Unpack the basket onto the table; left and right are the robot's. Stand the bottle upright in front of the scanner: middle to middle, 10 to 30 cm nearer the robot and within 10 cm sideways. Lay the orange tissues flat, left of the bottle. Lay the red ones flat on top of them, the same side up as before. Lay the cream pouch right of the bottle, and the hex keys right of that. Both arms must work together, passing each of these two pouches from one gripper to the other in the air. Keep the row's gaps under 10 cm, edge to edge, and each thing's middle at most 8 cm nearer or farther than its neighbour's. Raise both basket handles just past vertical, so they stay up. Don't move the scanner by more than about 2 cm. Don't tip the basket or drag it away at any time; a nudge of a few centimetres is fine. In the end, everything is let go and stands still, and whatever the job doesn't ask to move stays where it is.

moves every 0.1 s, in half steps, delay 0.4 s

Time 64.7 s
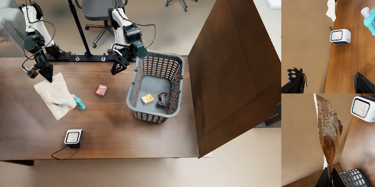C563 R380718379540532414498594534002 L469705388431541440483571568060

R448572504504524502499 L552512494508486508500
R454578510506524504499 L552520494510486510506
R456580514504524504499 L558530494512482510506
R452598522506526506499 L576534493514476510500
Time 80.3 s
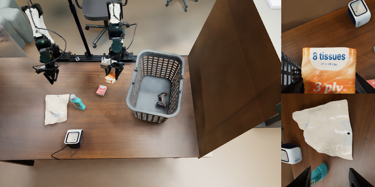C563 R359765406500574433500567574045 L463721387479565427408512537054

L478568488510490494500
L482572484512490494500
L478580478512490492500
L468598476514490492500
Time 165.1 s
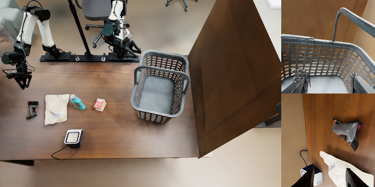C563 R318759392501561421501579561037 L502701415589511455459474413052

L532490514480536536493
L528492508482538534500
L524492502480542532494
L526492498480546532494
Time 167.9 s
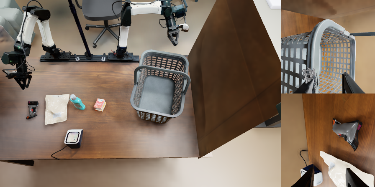C563 R318759392501561421501579561037 L561717448527543414494412453032

L496514482490508502500
L496510482490506502500
L494504484490506502500
L492498484490506502500
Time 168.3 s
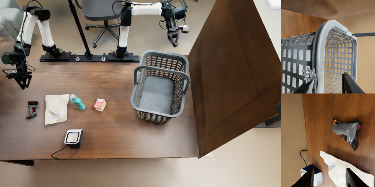C563 R318759392501561421501579561037 L562720448527543414494412454032

L492490484492506500500
L492490484492506500500
L492488484492506500500
L492488484492506500500
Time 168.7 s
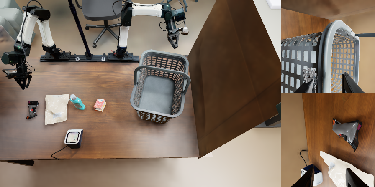C563 R318759392501561421501579561037 L562723448527543414494411454032

L494490486492506500500
L494492488494504500500
L496496494
L498498496
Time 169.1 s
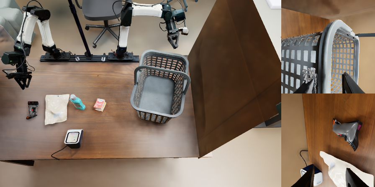C563 R318759392501561421501579561037 L562723448527542413494411455032

hold
hold
hold
hold
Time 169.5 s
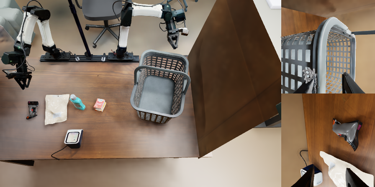C563 R318759392501561421501579561037 L561722447525540412493410457032

L500504494502502500500
L500508490504502502500
L500514480508502502500
L502520474512502504500
L502526476516502506500
L502526482516500506500
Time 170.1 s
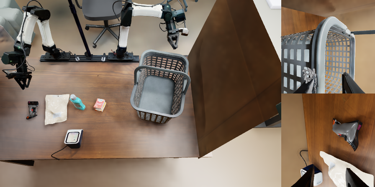C563 R318759392501561421501579561037 L561722446525540412493410458032

L506522494514498504500
L508520496512496502500
L506522492514498502500
L504524488514498504500
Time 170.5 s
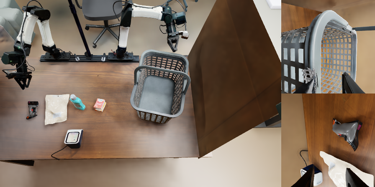C563 R318759392501561421501579561037 L560723441521542411492410456032

L500524486514500506500
L500526482514500506500
L502524486512500506500
L502522490510500506500
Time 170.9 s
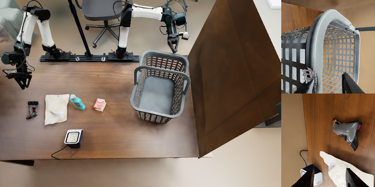C563 R318759392501561421501579561037 L560724440521544413492412453032

L502522492508500504500
L504522494508500504500
L502522494508500504500
L502522496508498506500
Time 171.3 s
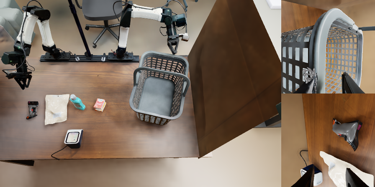C563 R318759392501561421501579561037 L560724437520547414492413451032

L502522496508498506500
L502522496508498506500
L502522496508500504500
L502520498508500504500
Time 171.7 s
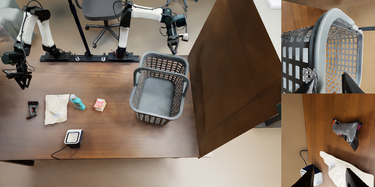C563 R318759392501561421501579561037 L560724437520547414492413451032

L502520500508500504500
L502520500508498504500
L504518500506500504500
L502518500506500504500
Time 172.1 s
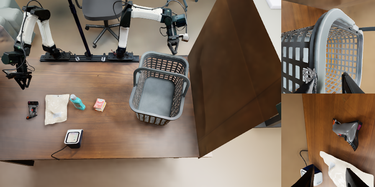C563 R318759392501561421501579561037 L560724437520547414492413451032

L504516500506500504500
L504514502
L508500508
L506490508
L504488506496500496500
L504488504496500496500
L504488504
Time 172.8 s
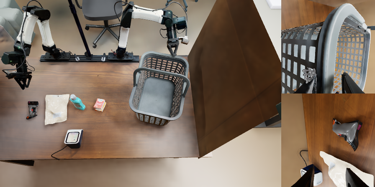C563 R318759392501561421501579561037 L559728435517552417495416446032

L504488504
L502488502
L502490500
L502490500
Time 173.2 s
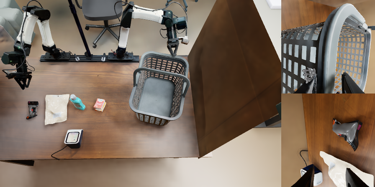C563 R318759392501561421501579561037 L559729435517552417495416446032

L502492500
L502494500
hold
hold
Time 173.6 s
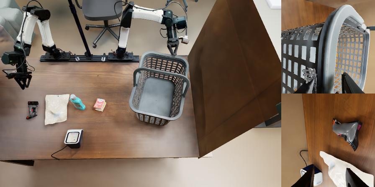C563 R318759392501561421501579561037 L559728436518551416495415447032

L500498498
hold
L498496496498500500500
L498494492
L498492492494500500500
L496490492492502502500
L492488492490502504500
L492486492490502504500
